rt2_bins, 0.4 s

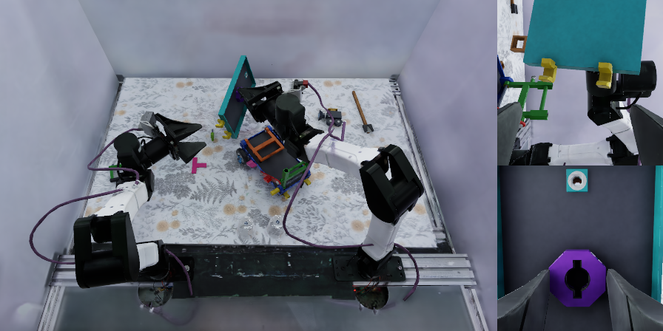R 442 48 260, 89 45 -7, 5 -25 -97, 42. L 311 183 240, 67 -75 0, -1 -1 100, 81. Camera -194 36 937, 50 1 -86, 0 -100 -1

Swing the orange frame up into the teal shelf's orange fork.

0 125 104 127 70 127 141 255 135 110 114 163 101 115 187
